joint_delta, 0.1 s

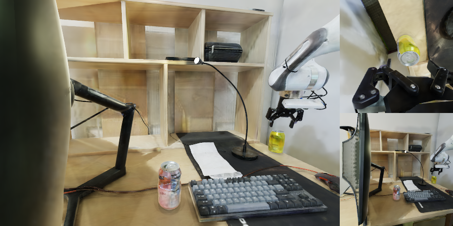R joints -20 49 -3 -75 4 139 -4, 748 -314 144, 24 -10 -97, 38 92 0, 88. Camera 129 380 339, 97 -17 -16, -17 -99 0

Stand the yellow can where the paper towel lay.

R502507499502500506502501
